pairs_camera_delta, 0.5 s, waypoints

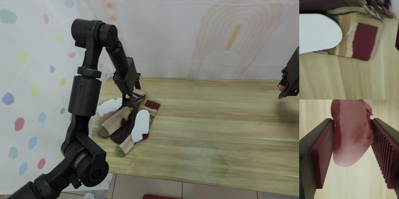R 516 -39 690, 33 33 88, -11 94 -31, 32. L -62 -9 773, 11 43 90, 25 -89 39, 83. Camera 807, -11 -44 -89

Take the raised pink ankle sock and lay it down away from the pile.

R: position x=-24 y=+25 z=+62 rotation rx=-0.2 ry=+0.4 rz=-0.4 grip=-2 | L: position x=-1 y=-1 z=-1 rotation rx=-0.3 ry=-0.3 rz=-0.1 grip=+3
